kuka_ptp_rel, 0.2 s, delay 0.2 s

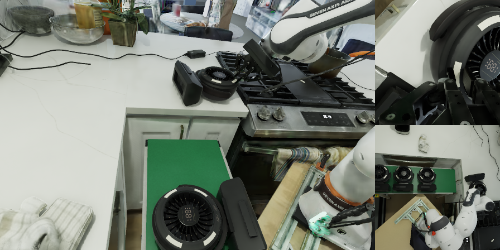R joints -13 -20 -1 -151 20 156 54, 496 -109 128, 45 4 -89, 89 8 45, 19. Camera 180 637 486, 44 -64 -63, -74 -66 15

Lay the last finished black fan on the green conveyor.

PTP_REL {A1 2.22, A2 9.83, A3 2.88, A4 13.66, A5 -5.81, A6 -9.89, A7 -4.96}
GRIP(72.3)
